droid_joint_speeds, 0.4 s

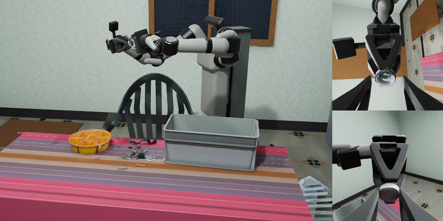R joints -52 0 -11 -78 42 39 -82, 501 127 547, -36 92 17, 91 39 -14, 25. L joints -78 64 -57 -79 19 -59 -31, 493 150 549, 37 -90 -22, -22 15 -96, 39. Camera 922 1757 829, -33 -88 -34, -94 35 0

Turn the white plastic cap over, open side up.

[0.00, 0.00, 0.00, 0.00, 0.00, 0.00, 0.00, 0.83, -0.01, -0.04, 0.01, 0.02, 0.01, 0.02, -0.02, 0.55]
